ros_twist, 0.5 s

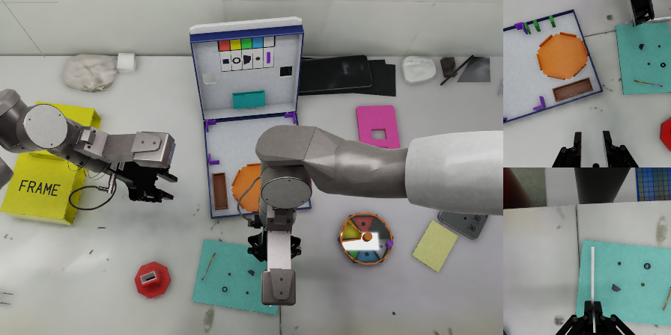R 265 -44 47, -34 1 -94, 6 100 -1, 2. L 392 143 91, -10 -58 -81, -98 17 0, 26. Camera 149 -1 863, 34 -1 -94, 0 -100 1

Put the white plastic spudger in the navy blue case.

right_twist: {linear: {x: 0.016, y: -0.017, z: 0.005}, angular: {x: -0.06, y: -0.05, z: -0.72}}
right_gripper: {position: 0.000}
left_twist: {linear: {x: 0.000, y: 0.000, z: 0.000}, angular: {x: 0.00, y: 0.00, z: 0.00}}
left_gripper: {position: 0.026}
